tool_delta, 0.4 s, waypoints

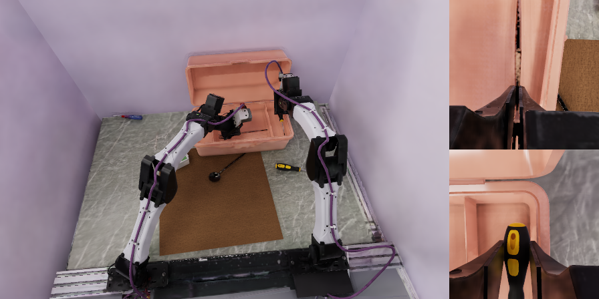R 227 816 742, -4 68 73, 100 -1 7, 26. L 42 810 614, 77 58 26, 21 15 -96, 5. Camera 946, -2 84 55, 100 2 0

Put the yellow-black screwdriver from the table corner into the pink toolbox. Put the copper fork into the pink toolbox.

R494487520503500499474 L488498510496504503495
